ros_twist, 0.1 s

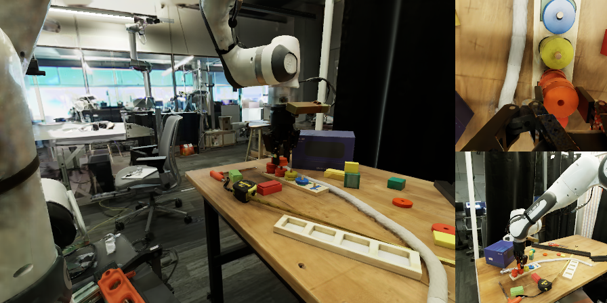R 619 107 62, 0 0 -100, -99 12 0, 36. Camera 63 -302 246, 62 75 -22, 76 -65 -3

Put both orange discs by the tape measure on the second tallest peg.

twist: {linear: {x: 0.001, y: 0.000, z: -0.011}, angular: {x: 0.00, y: 0.00, z: 0.00}}
gripper: {position: 0.000}
